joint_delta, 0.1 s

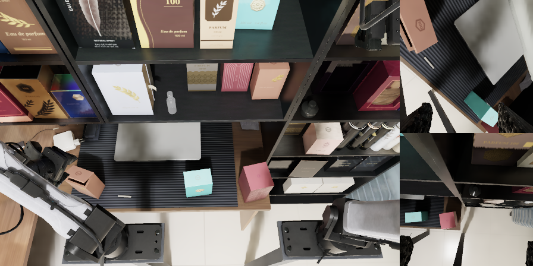R joints -13 77 99 -84 -6 -11, 276 -272 769, 47 0 -88, 0 -100 0, 94. L joints 57 126 45 -5 29 0, 228 420 341, 45 -23 -86, 70 -50 50, 56. Camera -88 49 1132, 47 -1 -89, -2 -100 0

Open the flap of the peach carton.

L529597551529530476499
